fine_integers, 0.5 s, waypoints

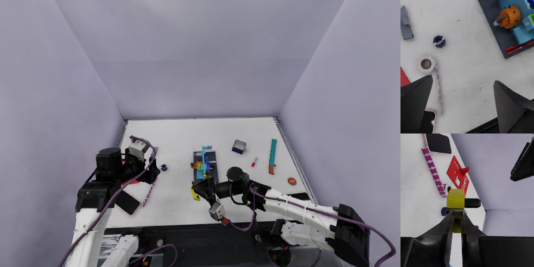R 161 55 228, -12 96 -24, 40 27 88, 11. L 243 237 282, 70 -42 -58, -46 -89 9, 78. Camera -55 41 878, 62 -2 -79, -4 -100 0
16121,5510,22792,-3583,-22013,-16799,1115,24350,23669,28171,25022,-5452,12432,7774

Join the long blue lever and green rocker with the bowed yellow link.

16116,5514,22778,-3590,-21997,-16819,0,16849,11472,27411,19545,-10457,6208,9375
